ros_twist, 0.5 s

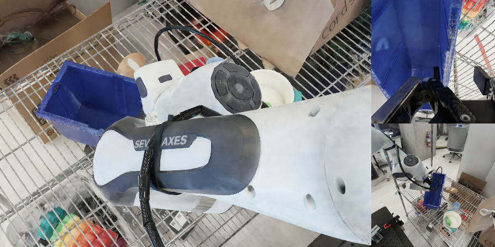R 668 208 157, 46 23 -86, -57 82 -8, 50. Camera 337 332 855, 38 -28 -88, -60 -80 0

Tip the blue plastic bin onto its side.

twist: {linear: {x: 0.031, y: 0.014, z: -0.055}, angular: {x: -0.01, y: 0.01, z: 0.00}}
gripper: {position: 0.050}
